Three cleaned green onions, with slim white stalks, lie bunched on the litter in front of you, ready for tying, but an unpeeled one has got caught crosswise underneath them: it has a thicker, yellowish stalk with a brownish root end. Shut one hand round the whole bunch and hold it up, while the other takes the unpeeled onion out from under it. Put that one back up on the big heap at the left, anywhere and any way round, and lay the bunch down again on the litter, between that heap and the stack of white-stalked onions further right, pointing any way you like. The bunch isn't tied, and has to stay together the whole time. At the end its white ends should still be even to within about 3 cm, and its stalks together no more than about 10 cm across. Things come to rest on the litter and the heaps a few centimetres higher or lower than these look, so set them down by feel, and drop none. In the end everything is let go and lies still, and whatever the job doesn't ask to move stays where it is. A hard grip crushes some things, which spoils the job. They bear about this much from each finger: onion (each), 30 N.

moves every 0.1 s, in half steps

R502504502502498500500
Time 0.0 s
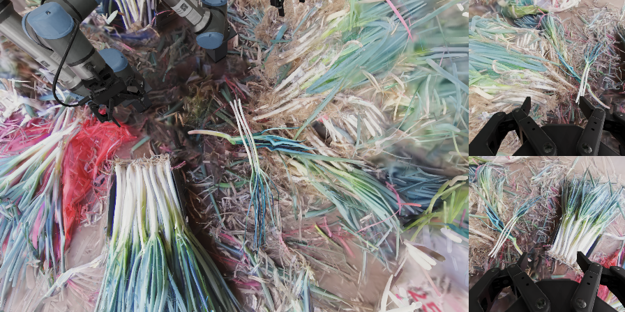C577 R430688320530588464423500436088 L557686420532586461422501437087

R512512508506494502500
R523528517512488506500
R537544525520482509500
R547556536526474511500
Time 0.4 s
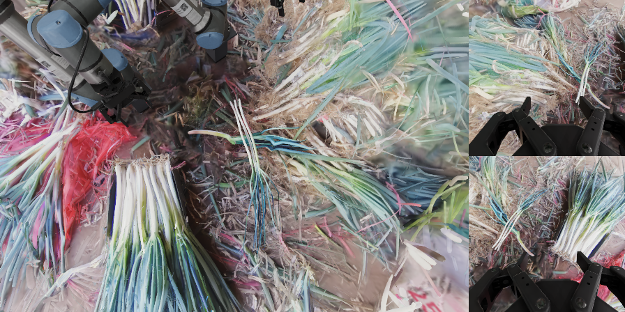C577 R435694323529592474429503430088 L557686420532586461422501437087

R554566546532470511500
R560572556538466511500
R564576566544464510500
R567574574550460506500
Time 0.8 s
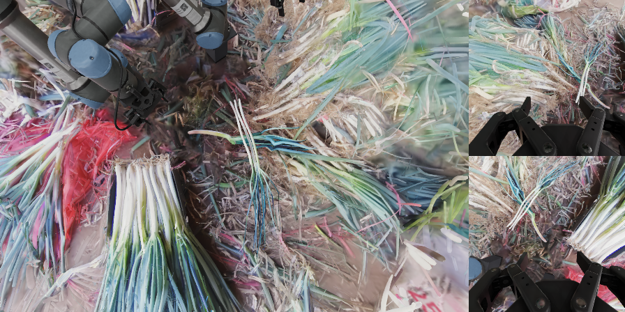C577 R446707334526597503445517418088 L557686420532586461422501437087

R569572580556462502500
R573566583560464498500
R575558583564466496500
R579548579564470490500
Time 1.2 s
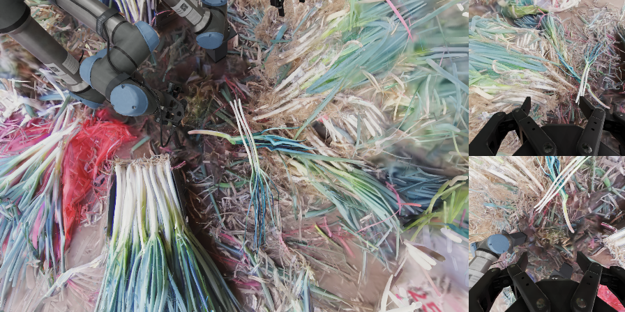C577 R459719349521587544464549421088 L557686420532586461422501437087

R584538571567478484500
R588532561569486480500
R594526545569492478500
R599522529565500476500
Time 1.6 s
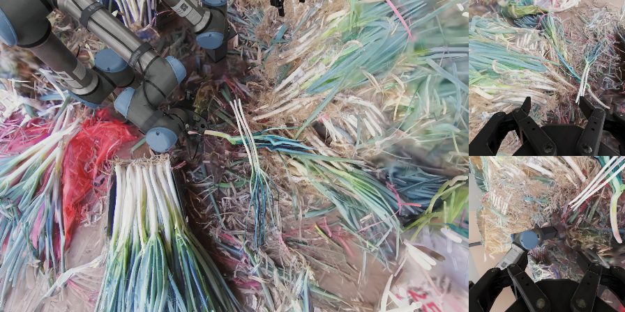C577 R475724360525557578479582447088 L557686420532586461422501437087

R606522510561510474500
R606526492557520474500
R609534474553526476500
R606542458545532478500
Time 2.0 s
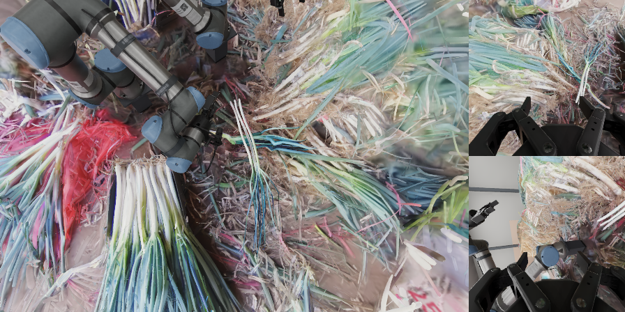C577 R494729358542522588489598481088 L557686420532586461422501437087

R602552446539536479500
R594562435533540483500
R585572429528540487500
R575576427522540491500
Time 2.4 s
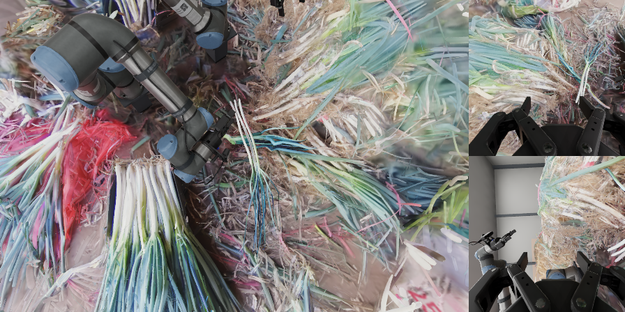C577 R511740347563499577498600503088 L557686420532586461422501437087

R563580428518538495500
R552576432512536496500
R540572439510530498500
R530562451506524500500
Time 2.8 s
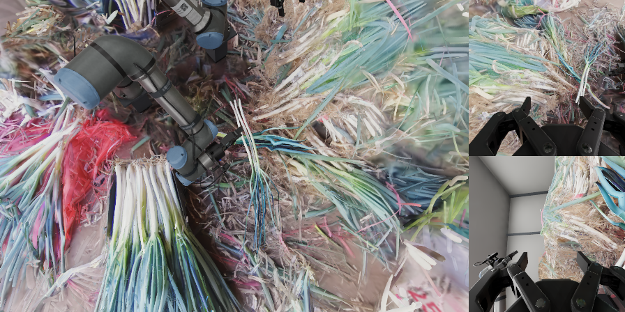C577 R520753335578492562502599511088 L557686420532586461422501437087

R521548463504518502500
R511530476502512502500
R504516488
R500506496
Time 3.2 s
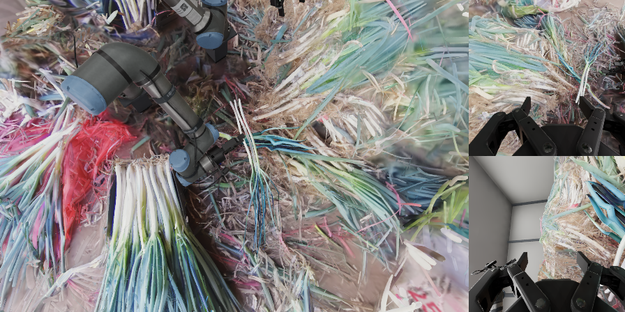C577 R522758331582492556502599512088 L557686420532586461422501437087

hold
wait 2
R504510496500502500500
R514534488502510504500
R529570477502518510500
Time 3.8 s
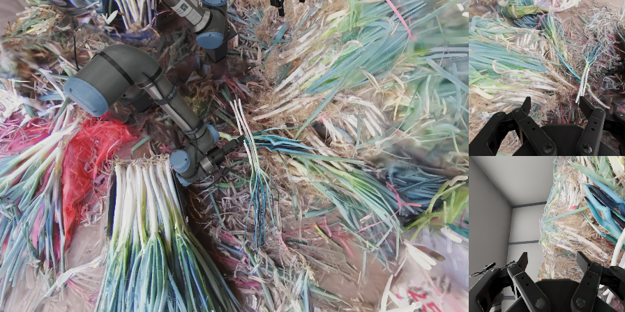C577 R523762330584493553500599512088 L557686420532586461422501437087

R537608467499526518500
R537636465495530524500
R527652467491530530500
R515652475489526532500
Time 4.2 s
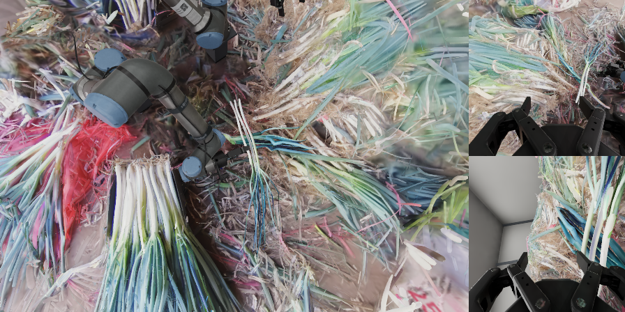C577 R529786323593508537487599510088 L557686420532586461422501437087

R505632480487518530500
R498590490491510522500
R500540496496504510500
R500510502
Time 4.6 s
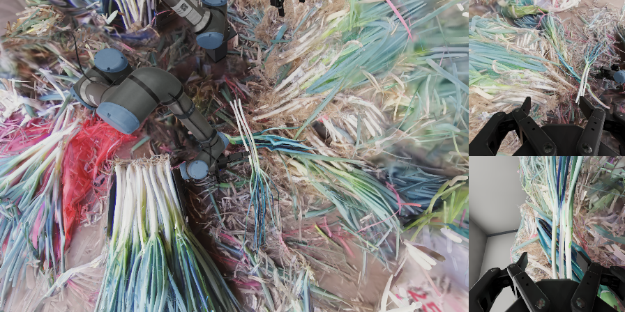C577 R529801321593521530476597507088 L557686420532586461422501437087

hold
hold
hold
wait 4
R508502502 L500500500500500500460
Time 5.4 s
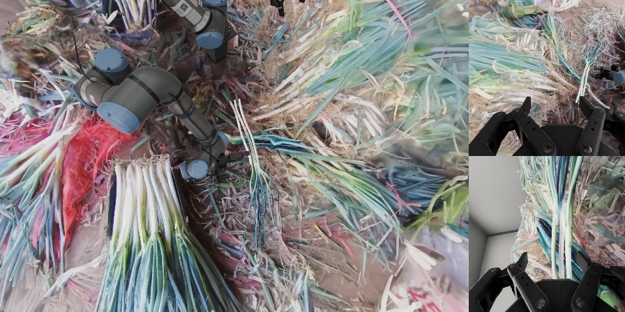C577 R529801322593521530476597507088 L557686420532586461422501437087

R516506505 L500500500500500500460
R522510507 L500500500500500500460
R522512507500498498500 L500500500500500500465
R526510507 L500500500500500500482
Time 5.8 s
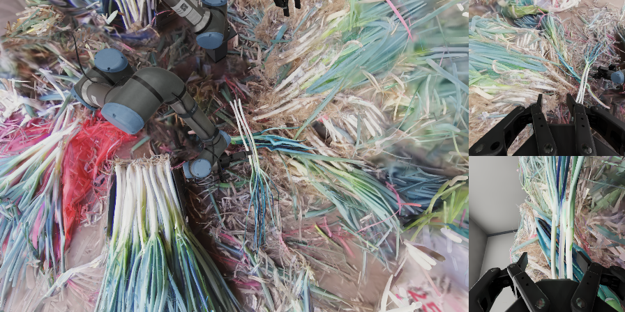C577 R533802323593520531477597507088 L557686420532586461422501437042

R530508509 L500500500500500500489
R520506507
R520504507
R524504507
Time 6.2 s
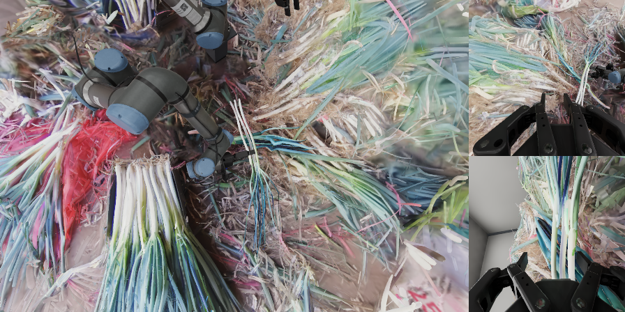C577 R537803324593520531477597507088 L557686420532586461422501437036

R522504507
R522506507500500498500
R522506507
R520504507
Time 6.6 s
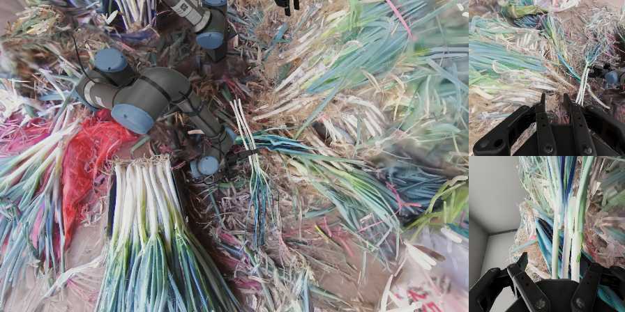C577 R541804326593519531478597507088 L557686420532586461422501437036

R518502505502500498500
R520502505
R526504507502500496500
R526504509
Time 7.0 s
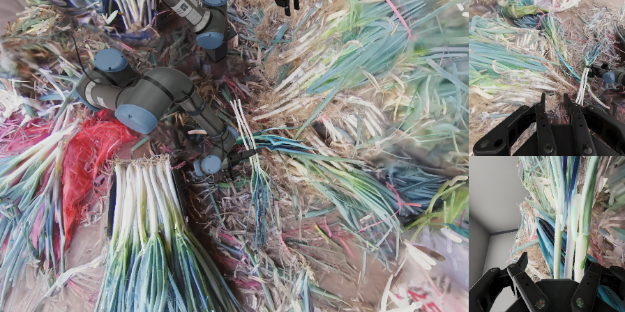C577 R544804327593517531479598508088 L557686420532586461422501437036

R520500507504500496500
R518496505504500494500
R508488500506500490500
R502484500506500488500
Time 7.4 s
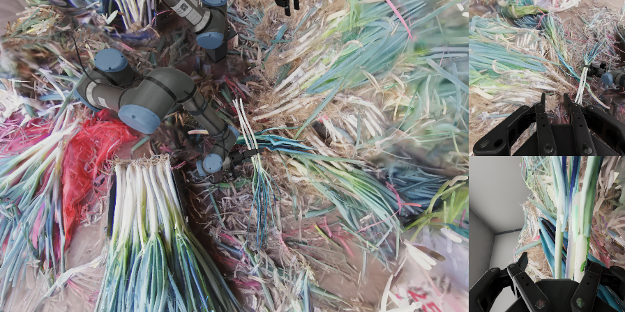C577 R547803327594512531484598511088 L557686420532586461422501437036

R496482500506500490500
R494482498504500490500
R496482496504500492500
R496480496504500492500
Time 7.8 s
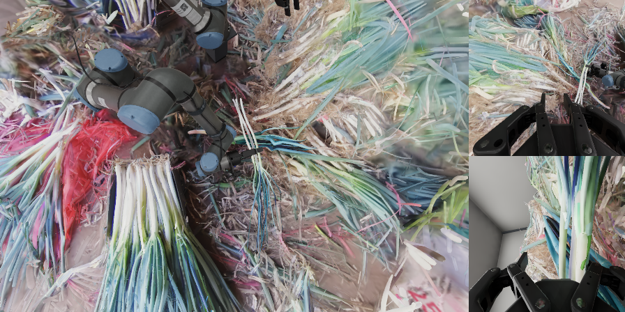C577 R546801327595506532489598514088 L557686420532586461422501437036

R498482496502502494500
R496482496502502494500
R498484496502500494500
R500484498
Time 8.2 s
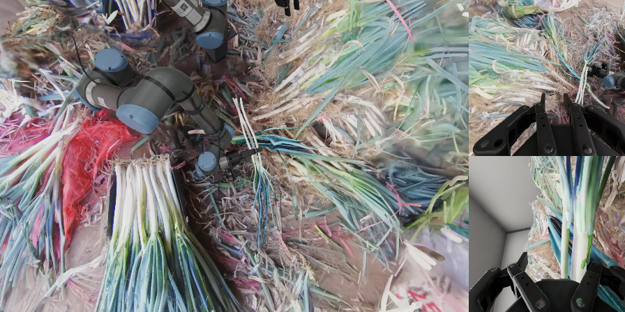C577 R546799327595502532492598516088 L557686420532586461422501437036

R498486496500500496500
R498488496
R498488496500502496500
R500488496
